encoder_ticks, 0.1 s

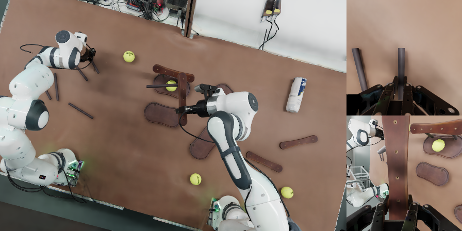R joints 15 3 14 -106 46 112 -6, 453 -86 406, -23 65 -73, 24 -69 -69, 41. L joints -3 36 5 -105 -6 143 -41, 645 553 33, 0 -1 -100, 72 -69 1, 14. Camera 367 -64 1436, 6 1 -100, 28 -96 1
2221,2080,2203,839,2569,3321,1978,41,2017,2460,2101,854,1978,3676,1587,14

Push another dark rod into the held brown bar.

2221,2080,2203,839,2569,3321,1978,1,1995,2330,2081,771,1999,3635,1635,0
